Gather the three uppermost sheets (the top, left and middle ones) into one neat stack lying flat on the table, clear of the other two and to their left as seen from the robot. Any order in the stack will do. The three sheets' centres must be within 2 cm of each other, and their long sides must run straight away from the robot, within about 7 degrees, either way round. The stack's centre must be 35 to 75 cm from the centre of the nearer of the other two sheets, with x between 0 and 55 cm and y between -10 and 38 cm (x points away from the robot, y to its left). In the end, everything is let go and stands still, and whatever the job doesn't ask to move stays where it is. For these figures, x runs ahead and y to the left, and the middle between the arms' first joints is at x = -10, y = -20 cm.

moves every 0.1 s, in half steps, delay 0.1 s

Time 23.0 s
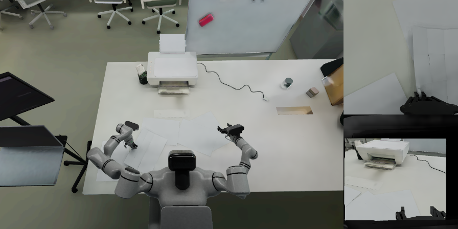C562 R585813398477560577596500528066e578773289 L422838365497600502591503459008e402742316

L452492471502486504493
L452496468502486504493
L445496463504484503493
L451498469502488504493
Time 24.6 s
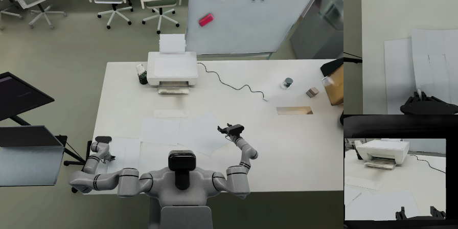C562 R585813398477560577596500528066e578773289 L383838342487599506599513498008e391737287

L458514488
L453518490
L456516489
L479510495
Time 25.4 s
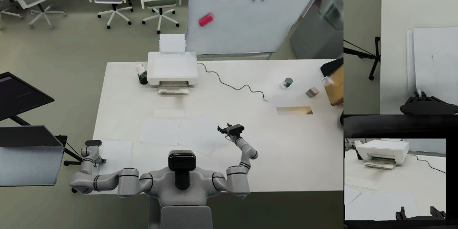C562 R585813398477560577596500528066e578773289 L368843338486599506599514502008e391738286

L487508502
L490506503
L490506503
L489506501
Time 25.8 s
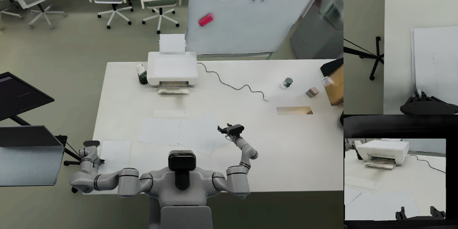C562 R585813398477560577596500528066e578773289 L365844338486599506599514502008e392738287

L489504501
L495502503500500500533
L499502503501500502533
L503502501500500500525e504508495
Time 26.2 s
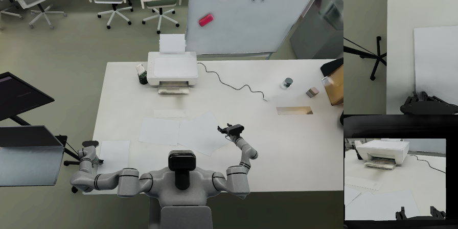C562 R585813398477560577596500528066e578773289 L363845339486599506599514502025e392739288

L501502497500500500506
hold
hold
hold
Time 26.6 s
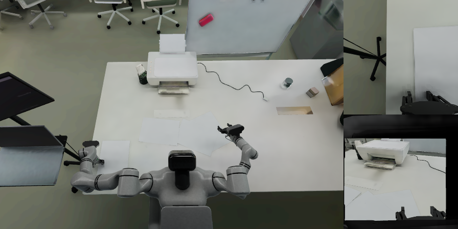C562 R585813398477560577596500528066e578773289 L364845339486599506599514502040e392740288

hold
hold
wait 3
L508474503
L514450506
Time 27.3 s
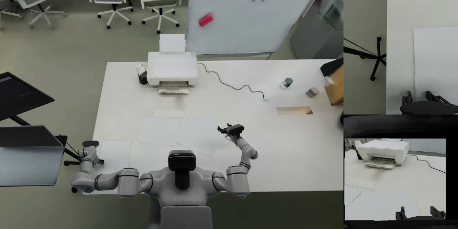C562 R585813398477560577596500528066e578773289 L364844339486599506599514502040e392739288

L527446513500488500500
L547456517499476498500
L559470524501476497500
L561480527501476497500
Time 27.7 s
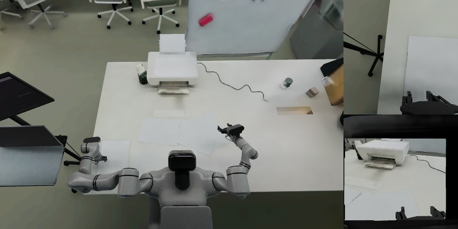C562 R585813398477560577596500528066e578773289 L374834342487599505598512517040e390736287

L540492518499486498500
L544496520502488499500
L556494521501478497500
L546496519501486497500
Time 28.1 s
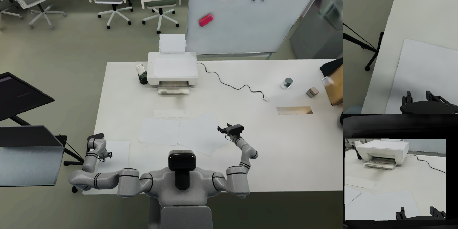C562 R585813398477560577596500528066e578773289 L382833346488599504595511530040e391737290

L544498520499486498500
L558500522499478498500
L549500522501486497500e517526520
L548500518501486497500e519526520
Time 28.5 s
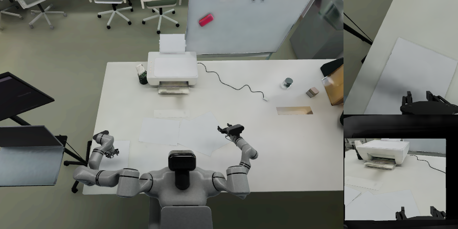C562 R585813398477560577596500528066e578773289 L393832350489599502590509543040e394741296

L558502522501476497500
L549502522501488497500
L548502518501488497500
L558502522501476497500
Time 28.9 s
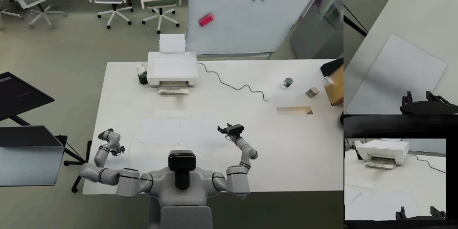C562 R585813398477560577596500528066e578773289 L403833354490599501582508557040e398746301

L548502520501486497500
L548502520501486497500
L556504521501476497500
L549504518501488497500
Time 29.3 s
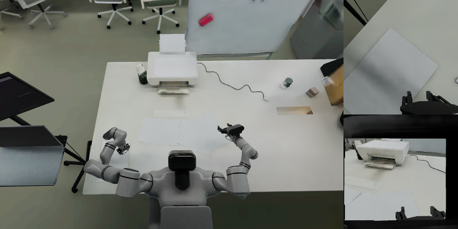C562 R585813398477560577596500528066e578773289 L412833357492600501573506568040e402749306

L548504518499486498500
L558506522499476498500
L550504519501486497500
L549504518501486497500
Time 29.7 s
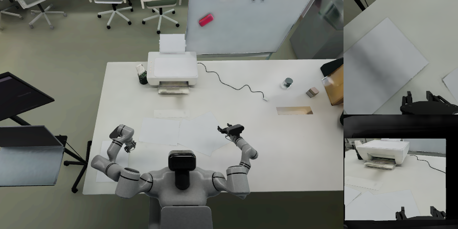C562 R585813398477560577596500528066e578773289 L423834361493600500564504577040e408752313

L556506521501478497500
L550504519501488497500
L548506518501486497500e539518520
L557508523501476497500e551520526
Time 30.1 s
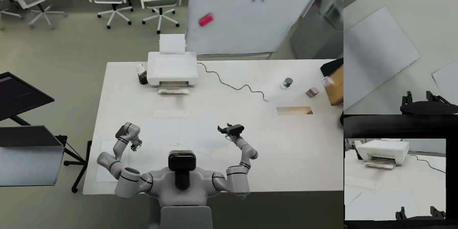C562 R585813398477560577596500528066e578773289 L432835365495600500553503585040e414755317

L551506517501484497500
L550506519501486497500
L557510523501476497500
L550506519501486497500
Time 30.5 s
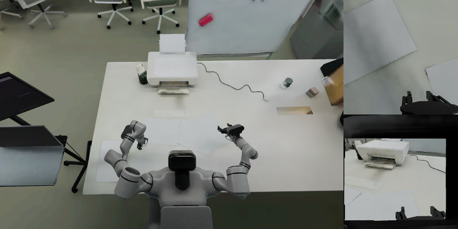C562 R585813398477560577596500528066e578773289 L442837369496600499539502592040e422757322

L549508518501486497500
L557512525501476497500
L550508519501486497500
L547508517503488496500
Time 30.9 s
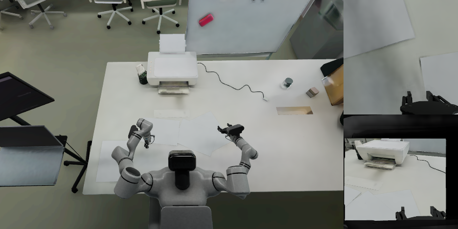C562 R585813398477560577596500528066e578773289 L453839373498600499525501597040e431758326

L545512518501482497500
L548510518501484497500
L530504514502492499500
L522506509
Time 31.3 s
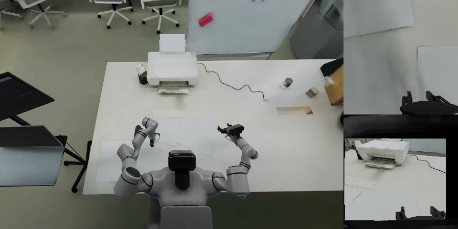C562 R585813398477560577596500528066e578773289 L461841376500600500515501599040e437758329

L521510510
L523508511502498499500
L520506508e505488513
L514506506e501486515
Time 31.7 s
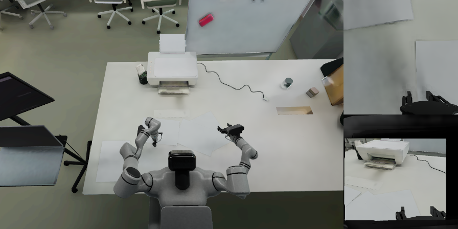C562 R585813398477560577596500528066e578773289 L464843377500600500513500599040e440757330

L510504511
L511504508500498500500
L514504506
L514504506
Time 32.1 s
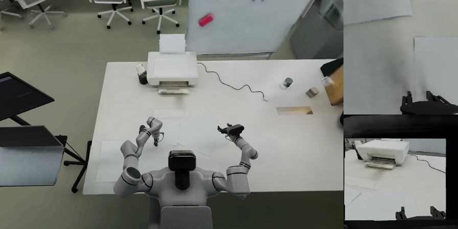C562 R585813398477560577596500528066e578773289 L466844378500600500512500599040e441755332

L509502504
L505500502
hold
hold
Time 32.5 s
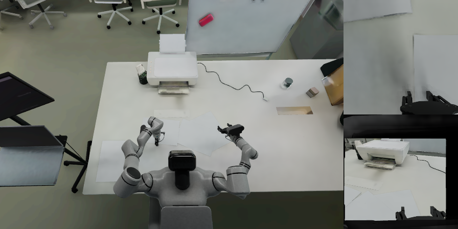C562 R585813398477560577596500528066e578773289 L467844378500600500512500599040e442755333

L502504499
L502510499500498500500
L499512498
L499510498
L500510500
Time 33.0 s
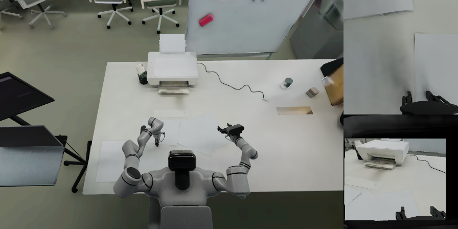C562 R585813398477560577596500528066e578773289 L468846378500600500511500599040e443755333

L499512498
L498512501e491494505
L498512501e491492505
L500500500
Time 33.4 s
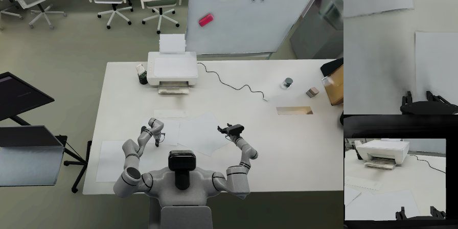C562 R585813398477560577596500528066e578773289 L468848378500600500512500599040e443755333

L500500500
hold
hold
L500500500500500500461
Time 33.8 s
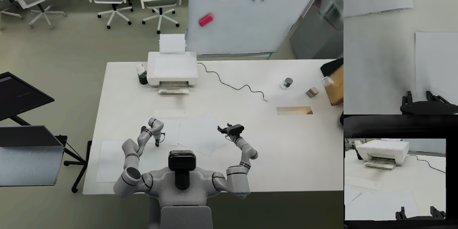C562 R585813398477560577596500528066e578773289 L468848378500600500511500599039e442754333

L500500500500500500461
L497500499498500501475
L499500498500500500493
L503500501500500500493
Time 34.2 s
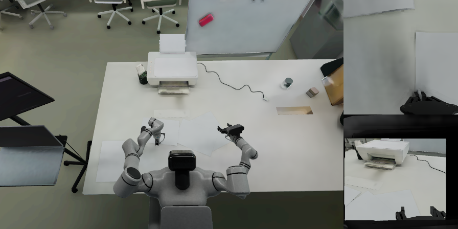C562 R585813398477560577596500528066e578773289 L468848378500600500512500599008e442754333

L497502499500500500493
L501476497
L496456493
L493472495
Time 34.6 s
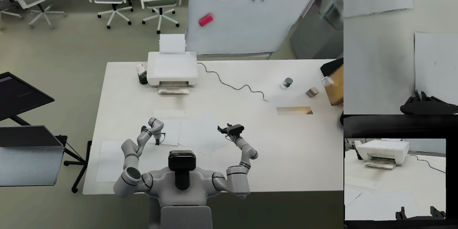C562 R585813398477560577596500528066e578773289 L469845378500600500512500599008e441754333

L495494498
hold
hold
hold
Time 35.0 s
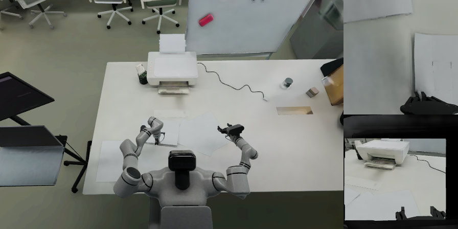C562 R585813398477560577596500528066e578773289 L468843377500600500512500599008e439754333

L473496491499512503493
L449494483499524503493
L429494475498528505493
L427494472498530505493
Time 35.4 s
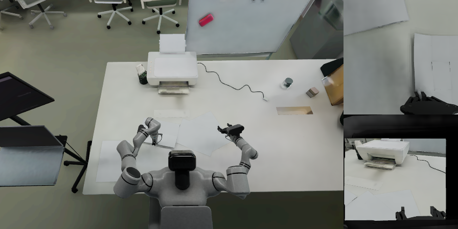C562 R585813398477560577596500528066e578773289 L462842375499600500524500597008e435755331

L452498482497518504493
L450498481497516504493
L444496474499528503493
L449498479499518503493
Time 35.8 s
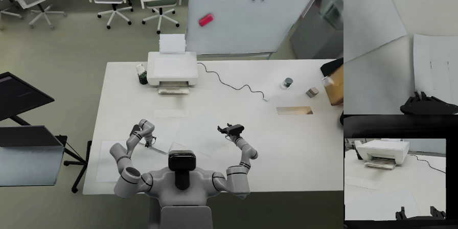C562 R585813398477560577596500528066e578773289 L451841371497600499542502591008e426755327

L451500478499518503493
L444500474499528503493
L452500480499518503493
L452500480499518503493
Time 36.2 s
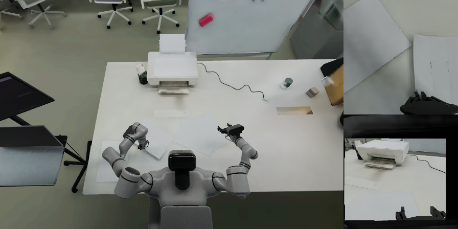C562 R585813398477560577596500528066e578773289 L441840366495600499556504582008e417754322

L444500474499528503493
L452500480498518505493
L452500480500518504493
L444500474499528503493e467494461
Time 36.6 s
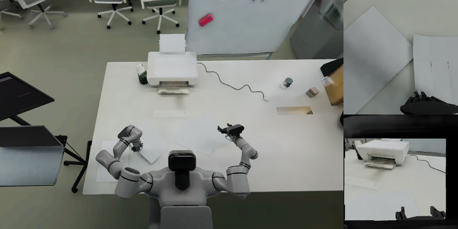C562 R585813398477560577596500528066e578773289 L432840362492600500569505572008e410752317

L451502478497518504493e476496470
L452500482499518503493
L443498477499528503493
L451500478500516504493
